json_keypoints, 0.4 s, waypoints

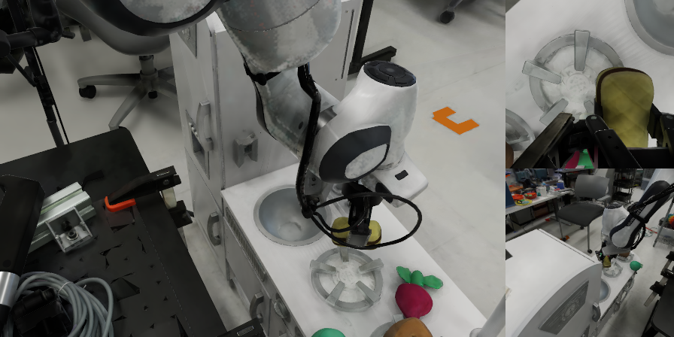R 644 69 87, 2 0 -100, 56 83 1, 41. Camera 268 -319 770, 29 64 -71, 91 -41 0
{"arm": {"points": [641.7, 68.9, 206.9, 626.9, 43.2, 86.7, 661.5, 94.0, 87.2]}}

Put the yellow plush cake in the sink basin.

{"arm": {"points": [630.4, 66.5, 218.0, 623.7, 57.3, 98.1, 635.2, 75.2, 97.9]}}
